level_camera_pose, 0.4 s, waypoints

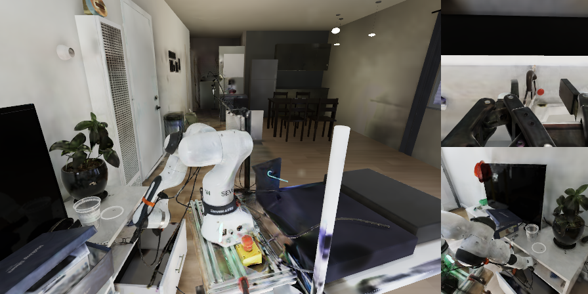R -493 894 998, -54 84 2, -4 0 -100, 50. Camera 1247, 0 33 95, 100 0 0
R377723499446584502496500400050

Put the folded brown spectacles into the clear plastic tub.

R374727500445583503495500400050
